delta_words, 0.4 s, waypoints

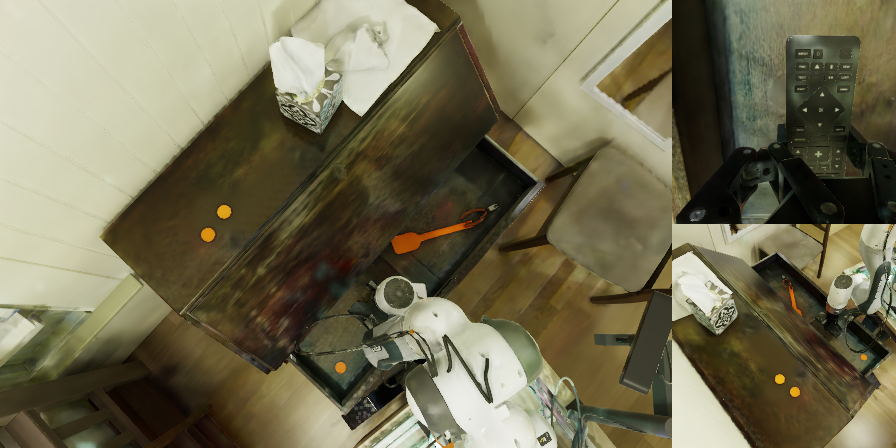R 135 1484 43, 0 100 -1, -74 1 68, 52. Camera 1576, 0 98 18, 100 0 0

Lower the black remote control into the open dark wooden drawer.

R down 28 near 1 tipaway 0 close 40
